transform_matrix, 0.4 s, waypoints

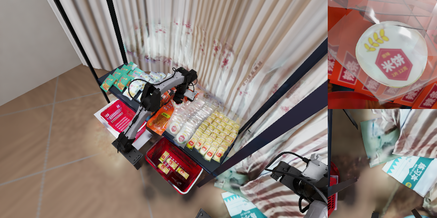R 275 -354 306, 45 1 -89, -1 -100 -1, 94. L 486 267 98, 10 11 -99, -95 -28 -13, 91. Camera -85 -67 867, 45 38 -81, 65 -76 0
right matrix: 0.893 -0.014 0.451 0.275 -0.019 -1.000 0.006 -0.354 0.451 -0.013 -0.893 0.306; gripper: 0.094
left matrix: 0.289 -0.952 0.100 0.486 -0.954 -0.279 0.108 0.267 -0.075 -0.127 -0.989 0.098; gripper: 0.091

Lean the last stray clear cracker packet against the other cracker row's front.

right matrix: 0.893 -0.014 0.451 0.275 -0.019 -1.000 0.006 -0.354 0.450 -0.014 -0.893 0.306
left matrix: 0.300 -0.954 -0.001 0.485 -0.948 -0.299 0.108 0.272 -0.104 -0.032 -0.994 0.034; gripper: 0.092
